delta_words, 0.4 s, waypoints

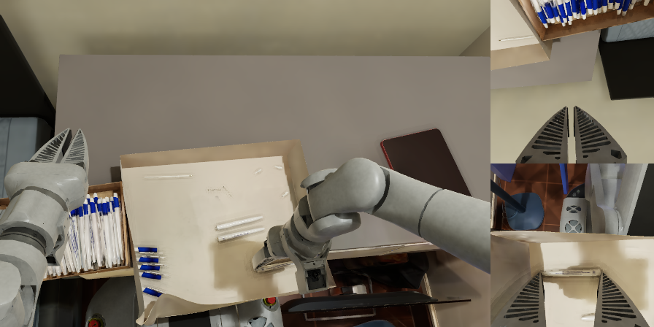R 211 865 126, 2 100 -9, -99 0 -17, 101. L -190 660 292, 0 54 84, -100 0 -1, 10. Camera 881, 14 92 37, 99 -15 0

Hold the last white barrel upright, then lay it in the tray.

R left 4 near 1 tipaway 0 close 3 L down 1 tipaway 0 open 2
